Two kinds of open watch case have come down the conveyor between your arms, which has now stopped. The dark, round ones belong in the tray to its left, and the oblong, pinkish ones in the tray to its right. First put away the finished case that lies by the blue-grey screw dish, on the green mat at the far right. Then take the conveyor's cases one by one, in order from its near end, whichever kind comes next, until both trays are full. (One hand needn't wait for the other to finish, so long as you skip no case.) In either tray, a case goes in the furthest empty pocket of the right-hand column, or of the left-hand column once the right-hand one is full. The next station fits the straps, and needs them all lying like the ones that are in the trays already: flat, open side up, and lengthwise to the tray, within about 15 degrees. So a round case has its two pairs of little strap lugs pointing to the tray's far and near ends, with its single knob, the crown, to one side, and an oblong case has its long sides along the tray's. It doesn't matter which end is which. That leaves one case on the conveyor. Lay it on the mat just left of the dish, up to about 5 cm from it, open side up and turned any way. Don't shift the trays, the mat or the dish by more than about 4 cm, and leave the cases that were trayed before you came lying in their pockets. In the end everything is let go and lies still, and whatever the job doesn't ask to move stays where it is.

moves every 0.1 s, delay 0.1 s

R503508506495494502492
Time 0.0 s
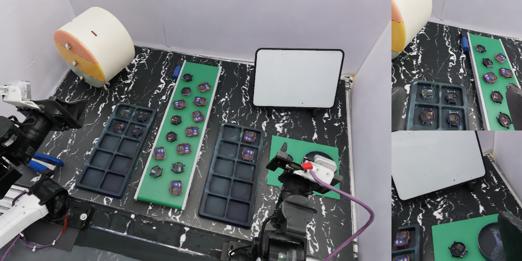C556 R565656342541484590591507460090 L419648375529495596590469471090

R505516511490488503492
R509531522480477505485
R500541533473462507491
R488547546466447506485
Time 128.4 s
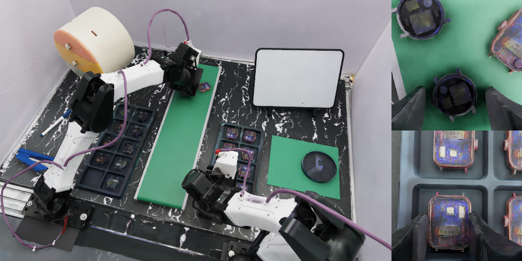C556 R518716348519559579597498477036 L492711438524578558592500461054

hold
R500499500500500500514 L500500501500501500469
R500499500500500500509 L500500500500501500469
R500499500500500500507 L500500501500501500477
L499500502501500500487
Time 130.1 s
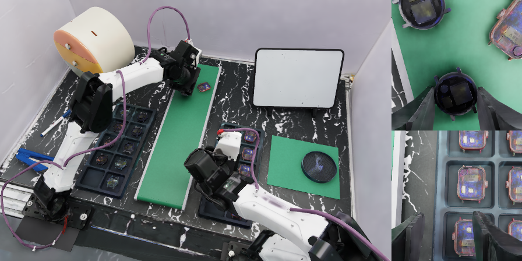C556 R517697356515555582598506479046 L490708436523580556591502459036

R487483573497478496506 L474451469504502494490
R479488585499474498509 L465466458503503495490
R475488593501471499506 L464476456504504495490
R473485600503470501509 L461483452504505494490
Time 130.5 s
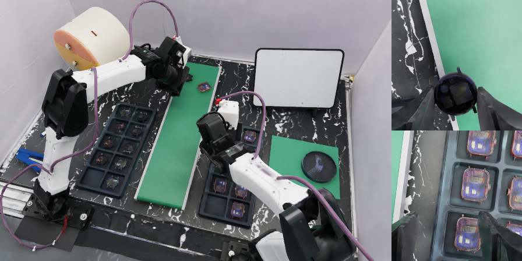C556 R518695376508562578600499491057 L479697423523581554590503457036

R473482603504469502506 L459486451505505493490
R474482602504470502500 L457486448505505492490
R475483599504470501500 L454486447506505492490
R477493591502471500500 L452487446506505493490
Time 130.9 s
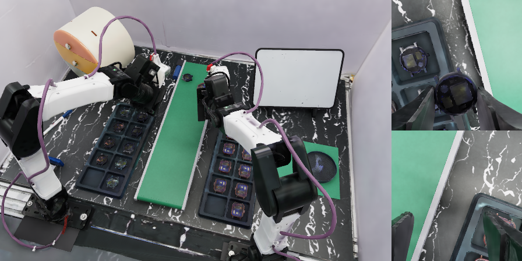C556 R512694406489563577599500514064 L461697401525583550587503452036

R481504581499473499500 L451490445505505494490
R485518568497476499500 L451494444503505495490
R488526559495478499500 L449498441501505497490
R491530543495482499500 L449502441499505498490
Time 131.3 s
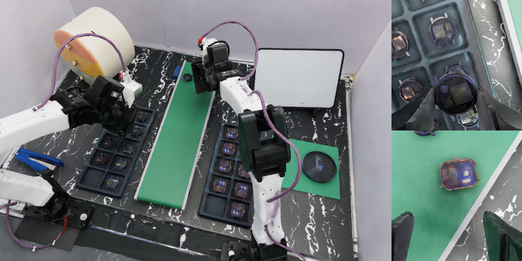C556 R508694432475562574595499533064 L446693384531580552585502447036

R492527533495484499500 L450505441498505500490
R496518516497489500500 L455510447496505501490
R497506507499492501500 L459515450495504502490
R500499502500495501500 L467528460494503503490
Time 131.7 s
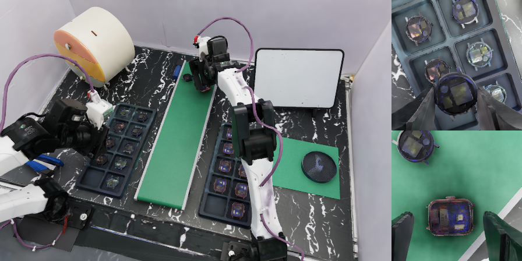C556 R505704444466567566589500546064 L428692364536577553582501443036

R500494503501497502500 L475537467493503504490
R501493505502498502500 L486545481493502504490
R501493506503498502500 L496545492494501503490
R501493506503498501500 L502536500496500501490
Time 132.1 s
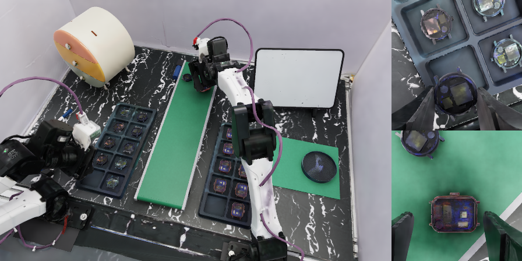C556 R505705443465568564588501548064 L419703354534581548580502441036

R501496505 L507525505
R499497504 L510509510502500496490
R498500502 L511501512504500495490
R498502501 L511496511504500495490
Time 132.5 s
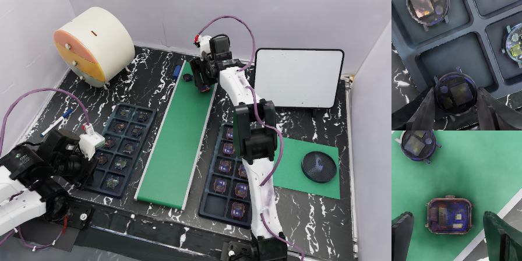C556 R506703444463567565587500549064 L417712351530585543580502440036

R499502501 L510497510503499495490
R499502501 L509497509502499495490
R499502500 L509497508502499496490
L508498508502499496490
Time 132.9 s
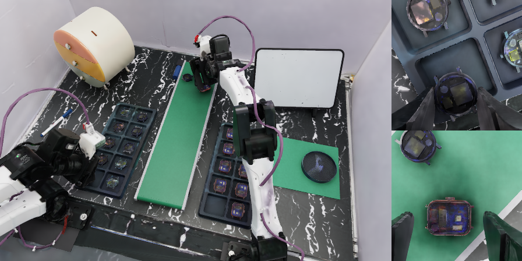C556 R505703444463567565587500549064 L418712353532584545580501440036

L506499506
L504500503
L502499501
hold
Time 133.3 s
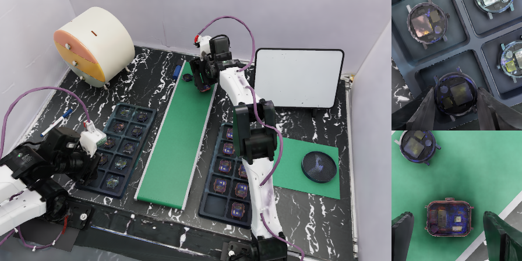C556 R505703445463566565587500549064 L420711354534582546580501440036

hold
hold
R500505499 L497504498
R501510499 L496507496500499500490
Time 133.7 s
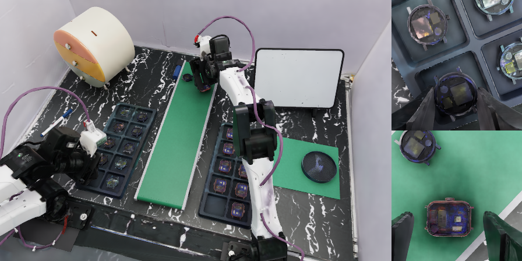C556 R505703445463566565587500549064 L420711354534582546580500440036

R502515498 L496507496
R502520497 L497504497
R502518497 L497501498
R502512499 L497501498
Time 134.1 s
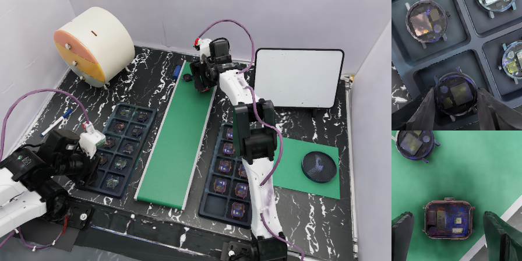C556 R505707444463566565587500549064 L419713354535581547580500441036

R502508500 L497501499
R502507499 L497501498
R502507498 L497507498
R502508497 L498513498
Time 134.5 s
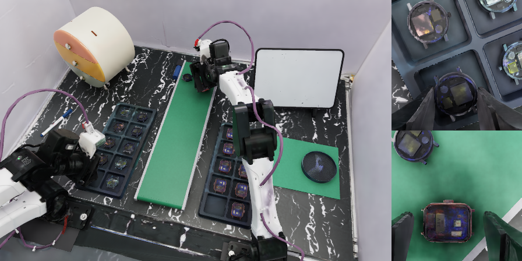C556 R505707445463565566587500549064 L419713354535581547581500441036

R502507497 L498515498
R502506498 L500511500
R501502499 L502503503
L503499505
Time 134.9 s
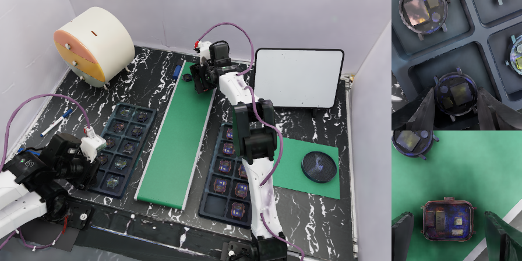C556 R506709444463566565587500549064 L418718352533583545581500441036

L503498505
L503498504
L503498504
L502498504
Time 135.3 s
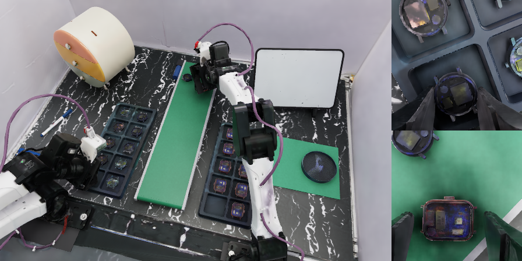C556 R506709444463566565587500549064 L418717353533583545581500441036

L502498503
L501499502
hold
hold
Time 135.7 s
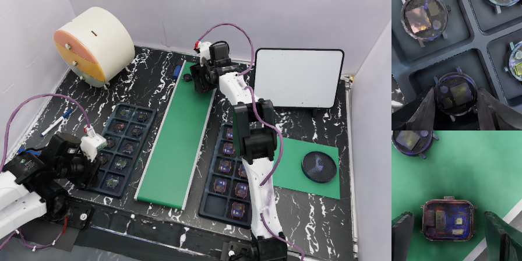C556 R506709444463566565587500549064 L419717353534582546581500441036

hold
hold
R501500500500501500460 L500501500499500501514
R501500500500501500460 L500501500499500501509
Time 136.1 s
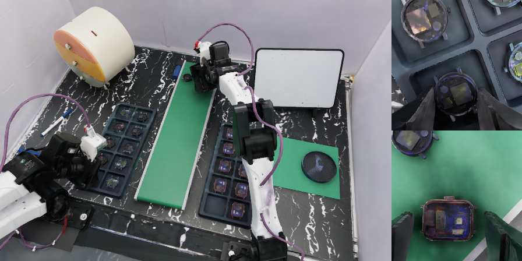C556 R506709444463566565587500549064 L419717354534582547581500441036

R501500500500501500470 L500501500499500501507
R500499500500501501480
R500499500500500501480
R500499500500500501480
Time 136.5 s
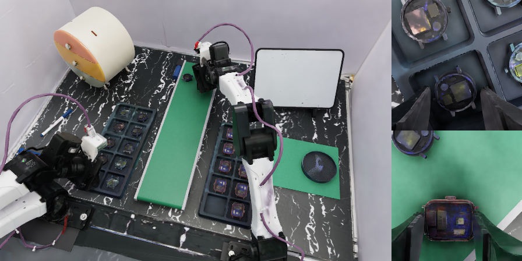C556 R505709444463566565587500549044 L419717354534582546581500441045

hold
hold
hold
L499485499
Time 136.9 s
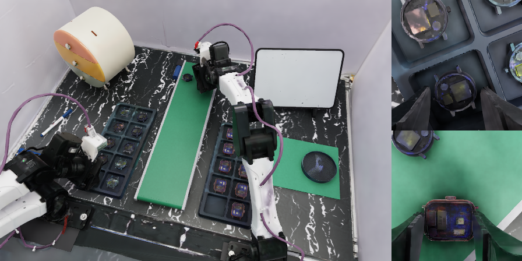C556 R505709444463566565587500549044 L419717354534582546581500441045

L499471499499499501500
R500478502502501500490 L499458499
R500456503504501501490 L500450499
R500448493504499501490 L497459497
R500440484505496501490 L495467494499500501500
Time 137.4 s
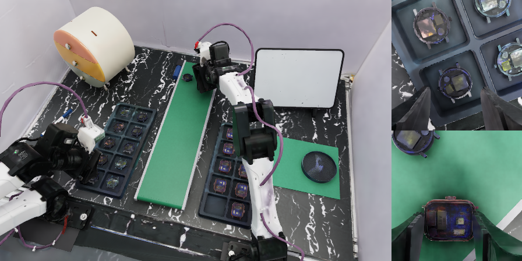C556 R506708444463567564587501549044 L420706355534581547581500441045

R500440466505493501490 L494480494
R500441450505489501490 L495488494
R498450436505484501490 L496494495
R497458431507481501490 L497495496
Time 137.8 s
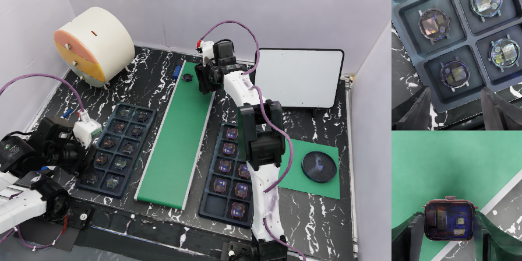C556 R508700433461569561585502552044 L420700354534582547581500441045

R496468424508478501490 L498494497
R496474420508476501490 L498494498
R495476415509475502490 L498493498
R495476413509473502490 L499494498
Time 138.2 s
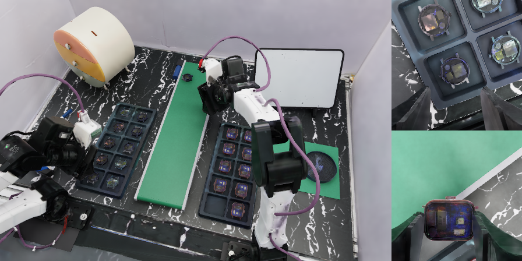C556 R509697406451570553575503566044 L419700354534582546581500441045

R495477410509473502490 L499497499
R494480408508472502490
R495486405506472502490
R496491402503472502490
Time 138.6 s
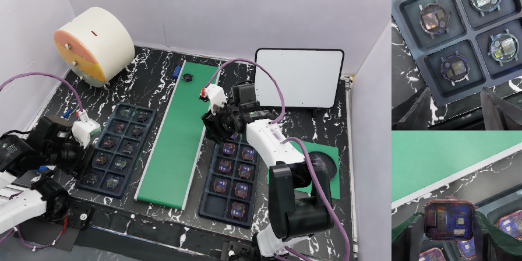C556 R510693378440566545560499580044 L419699353534582546581500441045

R497495404501474501490
R497497407500475501490
R497500414498477501490
R497502419497479501490
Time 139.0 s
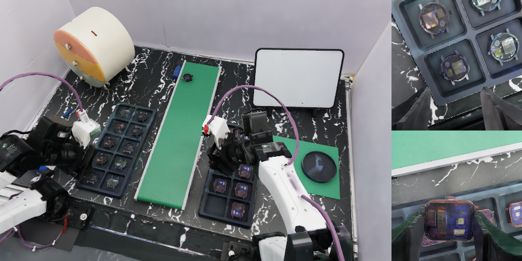C556 R512691352432564535542494591044 L419699353534582546581500441045

R497506432495482501490
R497509443495485501490
R495520461494488502490
R495531474493491502490
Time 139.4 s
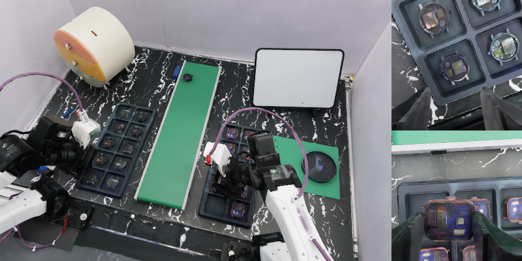C556 R512693335429565527529493595044 L419699353534582546581500441045

R494539483493494502490
R494540491496495502490
R493531496498495503490
R493523499500496503490
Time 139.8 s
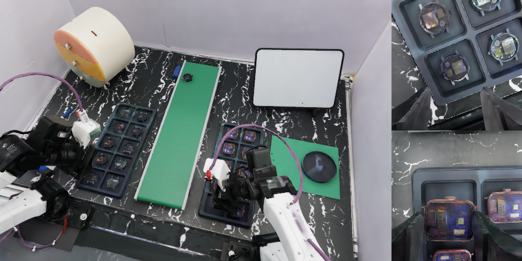C556 R513706330429567520527500596044 L419699353534582546581500441045

R493509501502496503490
R492500501502496504490
R493494501502496504490
R493494499501496503490
